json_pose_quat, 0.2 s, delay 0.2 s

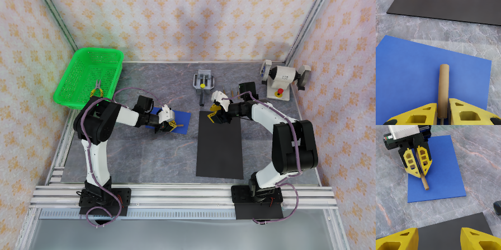R 320 -136 135, 25 80 -55, 95 -32 -3, 31. L 331 33 15, 7 -84 -54, -100 -8 1, 7. Camera -187 -30 928, 49 0 -87, -2 -100 -1
{"right": {"position": [0.320, -0.136, 0.135], "rotation": [0.287, -0.719, -0.507, -0.379], "gripper": 0.031}, "left": {"position": [0.331, 0.033, 0.015], "rotation": [0.325, 0.647, -0.593, 0.351], "gripper": 0.007}}

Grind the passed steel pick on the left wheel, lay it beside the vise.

{"left": {"position": [0.351, -0.008, 0.119], "rotation": [0.358, 0.555, -0.679, 0.320], "gripper": 0.000}}
